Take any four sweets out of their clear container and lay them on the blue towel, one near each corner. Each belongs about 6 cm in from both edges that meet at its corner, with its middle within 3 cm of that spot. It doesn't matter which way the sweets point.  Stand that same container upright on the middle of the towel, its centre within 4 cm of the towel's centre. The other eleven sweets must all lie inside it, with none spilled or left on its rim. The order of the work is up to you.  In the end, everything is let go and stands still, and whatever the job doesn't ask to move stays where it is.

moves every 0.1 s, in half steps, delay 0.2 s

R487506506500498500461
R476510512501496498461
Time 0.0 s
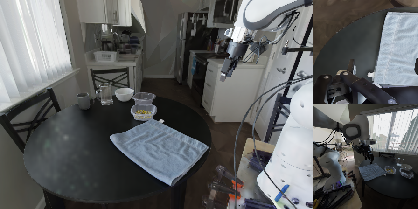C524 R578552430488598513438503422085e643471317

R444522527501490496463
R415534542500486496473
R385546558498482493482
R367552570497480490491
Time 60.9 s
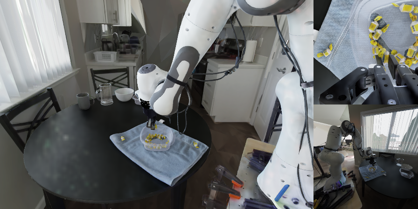C524 R497614430507594534482535408013e557475354

R514488492
R511488494
R511488494
R509488495
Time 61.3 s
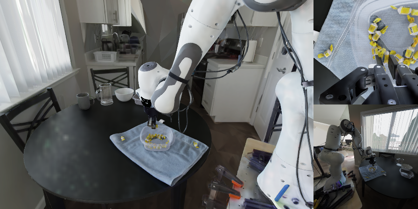C524 R498613430507594533482534408013e559473354

R506488496
R503492497
R501496498
hold
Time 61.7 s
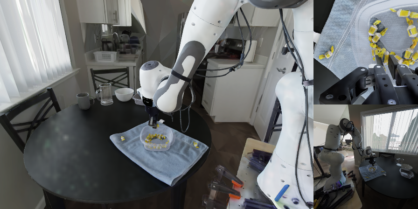C524 R499612429507594533482534408013e561472354

hold
R497504503
R497504503
R497504503
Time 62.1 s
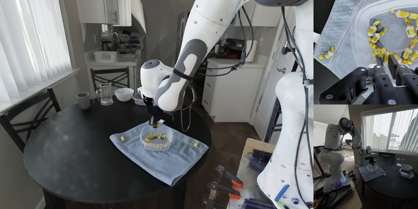C524 R500611429506594533481533408013e562471354

R497504503
R497504503
R497504503
R497504503
R501504486
R504504467497500501490
R516504427491500501490
R525500392487500501490
R537494358483500504490
R543488336478502506490
R548486323476502508490
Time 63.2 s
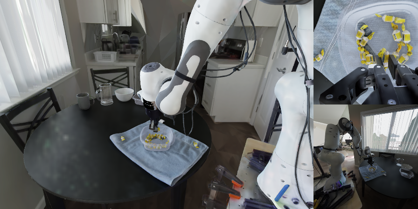C524 R501613420507595531482532407013e563470352

R551484320476500508490
R551502333476500508490
R548520345476500508490
R536552392483502506490
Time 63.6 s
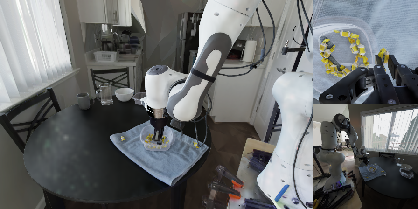C524 R506614396505597522481523404013e571465349

R525580432488502504490
R512586468495502502490
R506586496
R501572509
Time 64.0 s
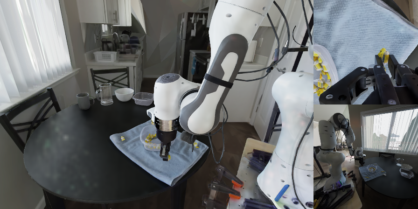C524 R511621379503599514480514403013e573465347

R497556512
R491534512
R489518511
R490506509
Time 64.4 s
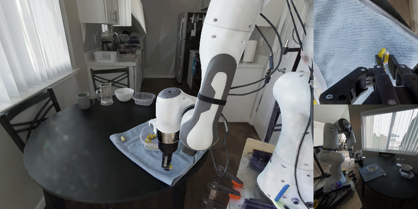C524 R513631378504599514480515403013e564470345

R491502507
R491502505
R493502506
R494502504
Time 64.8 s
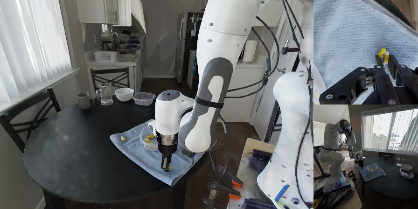C524 R512632378504599515480515403013e562471346

R496502505
hold
hold
hold
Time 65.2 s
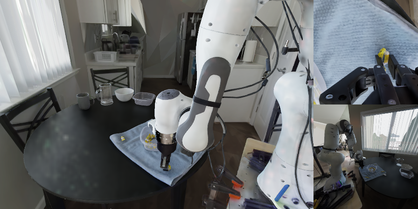C524 R511632379503599514480514403013e561471346

hold
hold
hold
R500480496500500500523
R500462494500500500523
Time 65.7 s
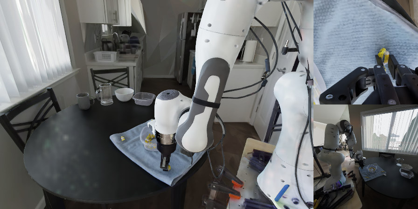C524 R511632379503599514480514403013e561471346

R500420489500500500522
R502380484498500499514
R509342478498502499505
R517320474
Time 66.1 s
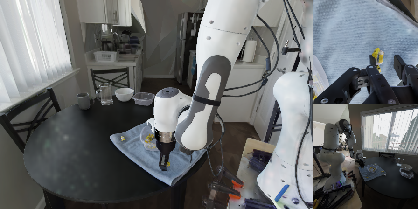C524 R510629380502599515481515403033e565469346

R533324472487504501526
R546338471477504504526
R552370471474502505540
R557396471474500505532
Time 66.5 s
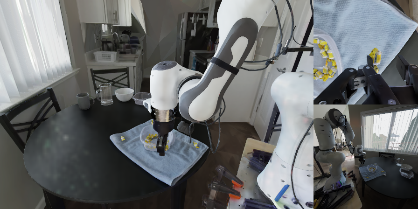C524 R508607379502599514481514403043e586460350

R553428476480498503530
R547450480485498500521
R536472484490498498513
R530486488494498498500
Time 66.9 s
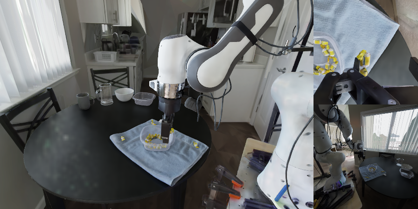C524 R511591377499600503479503402077e606458358

R525496491
R524500492
R524502494
R523500496
